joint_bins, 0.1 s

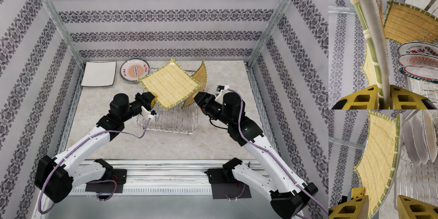R joints 28 49 52 -21 -10 65, 263 -125 310, 73 61 -32, 0 -46 -89, 28. L joints -31 63 43 9 17 89, 292 53 278, 63 -75 -19, -18 10 -98, 8. Camera -159 6 956, 50 1 -87, 0 -100 -1

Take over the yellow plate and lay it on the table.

138 129 127 127 146 127 73 131 118 125 118 121 126 0
